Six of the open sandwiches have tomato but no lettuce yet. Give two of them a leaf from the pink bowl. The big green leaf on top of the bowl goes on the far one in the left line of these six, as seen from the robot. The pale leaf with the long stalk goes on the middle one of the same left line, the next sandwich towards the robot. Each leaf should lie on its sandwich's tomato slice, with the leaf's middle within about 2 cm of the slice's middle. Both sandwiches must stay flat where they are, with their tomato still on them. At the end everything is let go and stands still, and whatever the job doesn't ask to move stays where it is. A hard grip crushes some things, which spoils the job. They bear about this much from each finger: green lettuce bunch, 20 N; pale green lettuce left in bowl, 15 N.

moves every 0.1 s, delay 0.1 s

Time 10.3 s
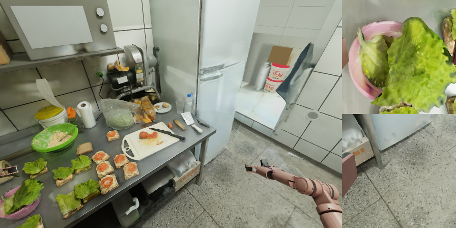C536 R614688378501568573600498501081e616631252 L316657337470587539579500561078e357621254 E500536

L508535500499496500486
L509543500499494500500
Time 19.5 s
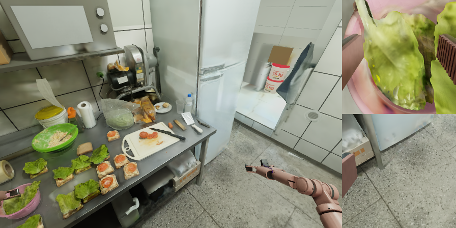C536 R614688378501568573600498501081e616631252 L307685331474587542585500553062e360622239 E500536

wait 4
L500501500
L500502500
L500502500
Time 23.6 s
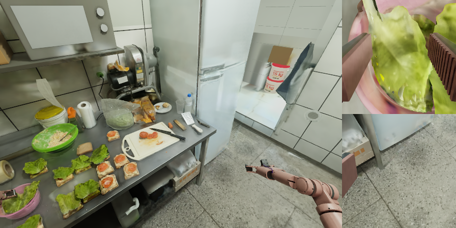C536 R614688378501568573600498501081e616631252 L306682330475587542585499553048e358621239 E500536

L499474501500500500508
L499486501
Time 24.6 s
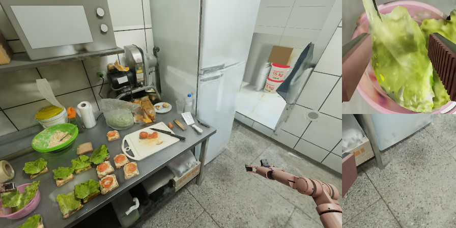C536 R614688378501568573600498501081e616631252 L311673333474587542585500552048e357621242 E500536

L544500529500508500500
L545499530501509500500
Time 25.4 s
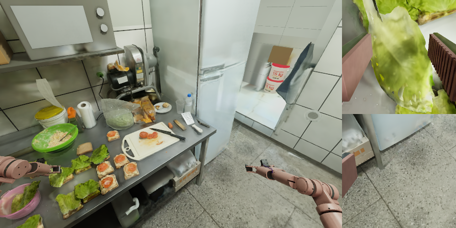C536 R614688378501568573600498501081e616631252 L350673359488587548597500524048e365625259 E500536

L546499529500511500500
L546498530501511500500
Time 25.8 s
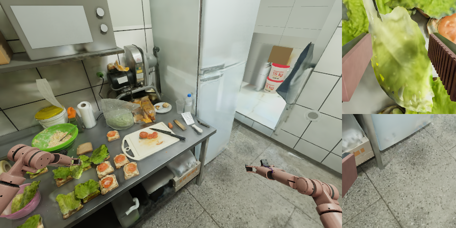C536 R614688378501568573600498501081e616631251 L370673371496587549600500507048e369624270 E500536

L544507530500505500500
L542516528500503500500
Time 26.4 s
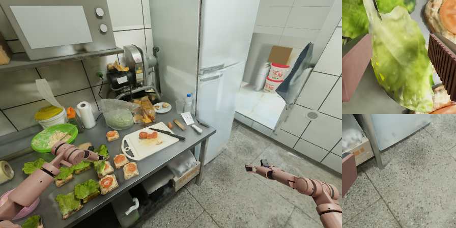C536 R614688378501568573600498501081e616631251 L391686385500587550600501499048e380624280 E500536

L500516499
L500511499
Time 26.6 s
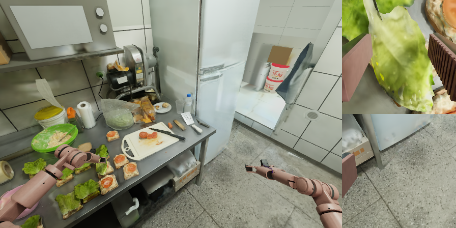C536 R614688378501568573600498501081e616631251 L391690386500587550600501499048e380624280 E500536

L500505500
hold
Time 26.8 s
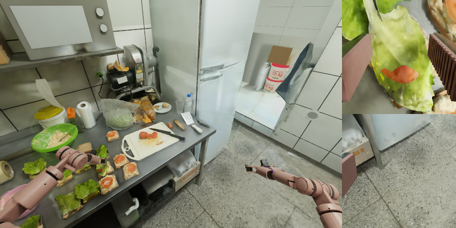C536 R614688378501568573600498501081e616631251 L391692385500587550600501499048e380624280 E500536

hold
hold
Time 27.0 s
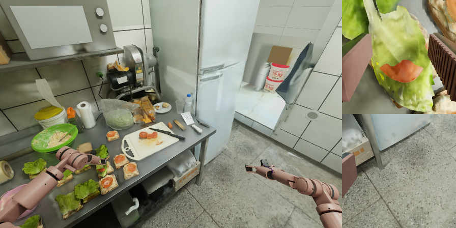C536 R614688378501568573600498501081e616631251 L391692385500587549600501499048e380624280 E500536

L500500500500500500534
L500500500500500500534
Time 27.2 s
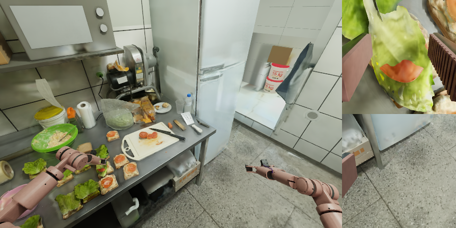C536 R614688378501568573600498501081e616631251 L391692385500587549600501499053e380624280 E500536

L500500500500500500523
L500500500500500500506
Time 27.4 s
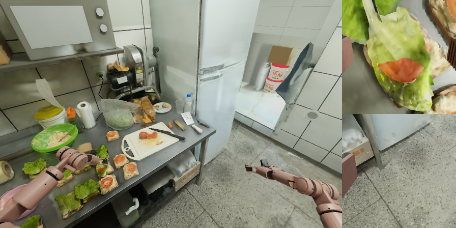C536 R614688378501568573600498501081e616631251 L391692385500587549600501499078e380624280 E500536

L500491500
L500481500
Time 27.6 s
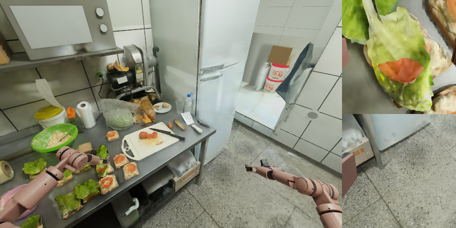C536 R614688378501568573600498501081e616631251 L391691385500587549600501499081e380624280 E500536

L498470500
L497461499
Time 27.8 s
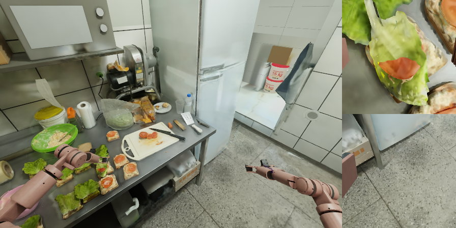C536 R614688378501568573600498501081e616631251 L391687385500587549600500500081e380624280 E500536

L495456499
L493453499
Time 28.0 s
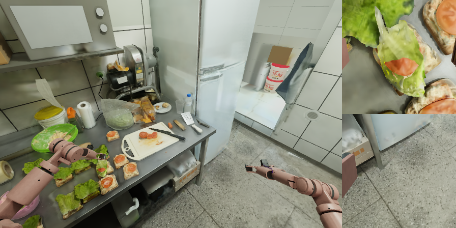C536 R614688378501568573600498501081e616631251 L391678384500587549600500500081e379623282 E500536

L493455498
L493459498
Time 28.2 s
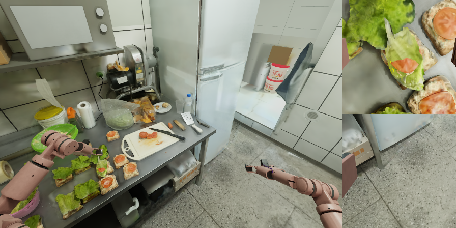C536 R614688378501568573600498501081e616631251 L389668383500587549600500500081e377621284 E500536

L494468499
L495475499
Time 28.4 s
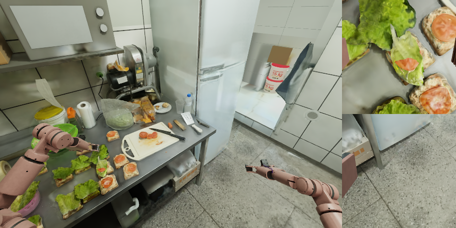C536 R614688378501568573600498501081e616631251 L388660383500587549600500500081e376619287 E500536

L497487499
L500497501
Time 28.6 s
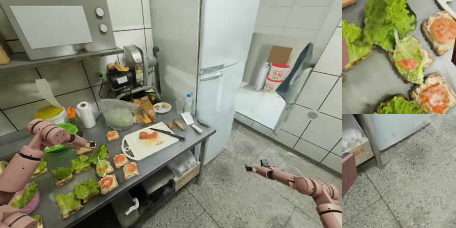C536 R614688378501568573600498501081e616631251 L387655383500587549600500500081e376618288 E500536

hold
hold
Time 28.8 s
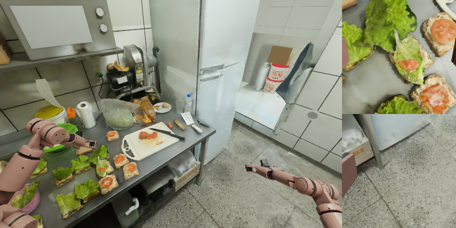C536 R614688378501568573600498501081e616631251 L386655383500587549600500500081e376618288 E500536

hold
hold
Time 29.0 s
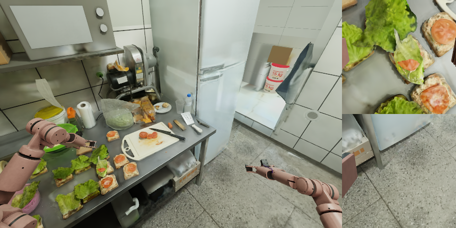C536 R614688378501568573600498501081e616631251 L386655383500587549600500500081e376618288 E500536

hold
hold
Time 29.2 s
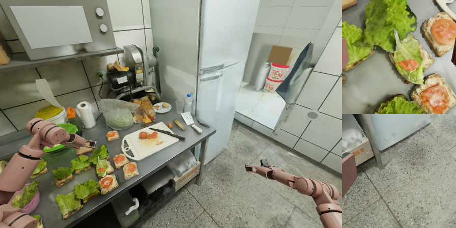C536 R614688378501568573600498501081e616631251 L386655383500587549600500500081e376618288 E500536

hold
hold
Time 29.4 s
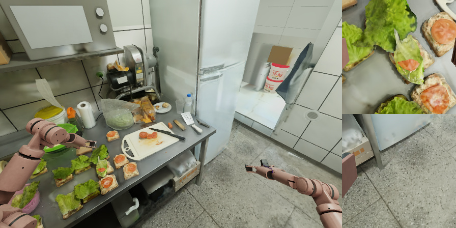C536 R614688378501568573600498501081e616631251 L386655383500587549600500500081e376618288 E500536

hold
hold
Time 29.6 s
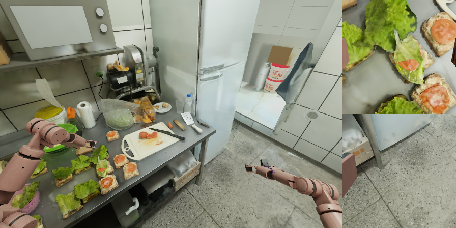C536 R614688378501568573600498501081e616631251 L386655383500587549600500500081e376618288 E500536

hold
hold
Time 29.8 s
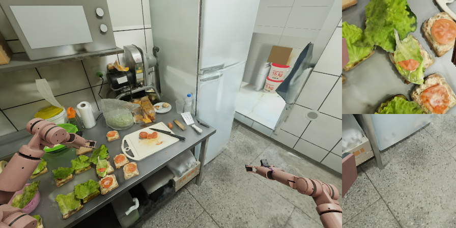C536 R614688378501568573600498501081e616631251 L386655383500587549600500500081e376618288 E500536

done
